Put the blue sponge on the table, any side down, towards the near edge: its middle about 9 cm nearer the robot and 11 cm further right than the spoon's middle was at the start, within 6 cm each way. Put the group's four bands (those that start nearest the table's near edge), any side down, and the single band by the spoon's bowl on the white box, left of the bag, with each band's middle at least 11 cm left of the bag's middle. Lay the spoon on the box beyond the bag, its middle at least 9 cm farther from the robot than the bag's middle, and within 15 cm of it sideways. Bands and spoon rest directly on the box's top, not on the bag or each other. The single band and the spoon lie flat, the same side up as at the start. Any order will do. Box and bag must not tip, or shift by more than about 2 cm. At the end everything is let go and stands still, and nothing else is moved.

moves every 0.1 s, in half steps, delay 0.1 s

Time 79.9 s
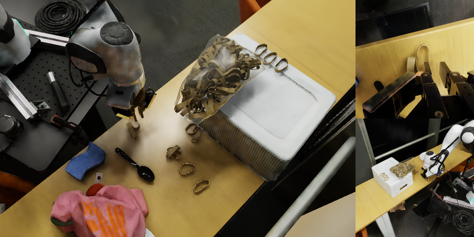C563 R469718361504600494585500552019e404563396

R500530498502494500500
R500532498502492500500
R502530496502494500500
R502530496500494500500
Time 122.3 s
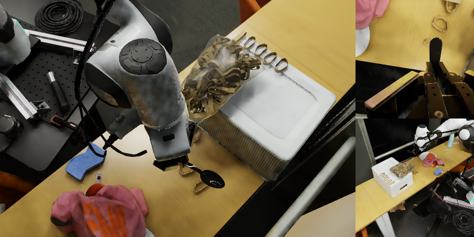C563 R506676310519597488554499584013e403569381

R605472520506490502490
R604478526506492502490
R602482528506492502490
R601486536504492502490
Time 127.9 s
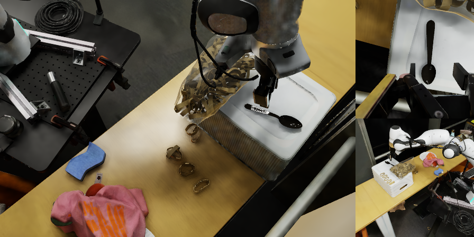C563 R556662349521598492545498589067e429596392

R487488511504498502523
R491504509504498500514
R493504509504498500505
R493504509
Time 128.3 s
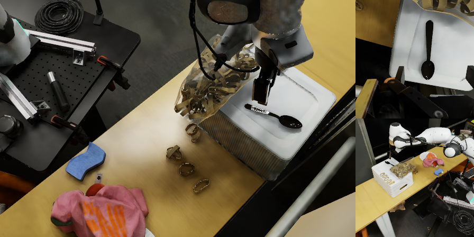C563 R555660349520598492545498589089e428593392

R495502510
R496500506
R496496504
R496494502
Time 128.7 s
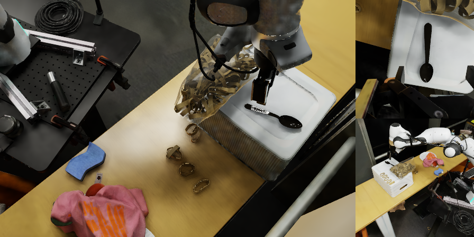C563 R555661350519598494545497589089e428593392

R498494500
R500494500
hold
hold
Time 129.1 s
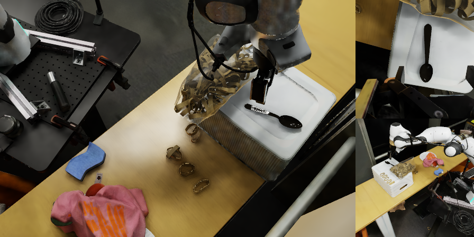C563 R554660350520598494544496590089e427592392

hold
hold
hold
hold
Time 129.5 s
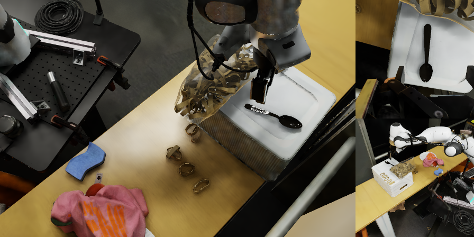C563 R554660350520598494544496590089e427592392

hold
hold
hold
hold
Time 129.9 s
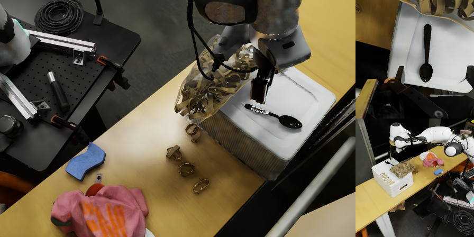C563 R554660350520598494544496590089e427592392

hold
hold
hold
hold
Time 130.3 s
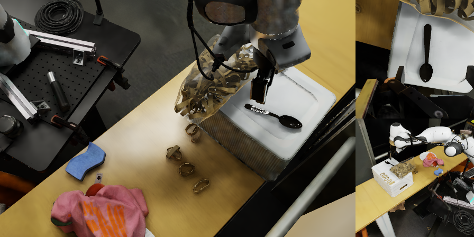C563 R554660350520598494544496590089e427592392

hold
hold
hold
hold
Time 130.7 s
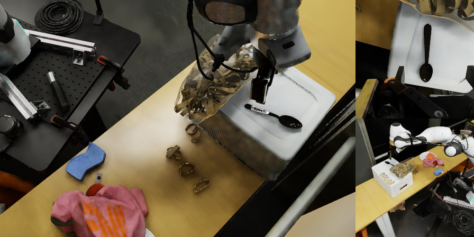C563 R554660350520598494544496590089e427592392

done
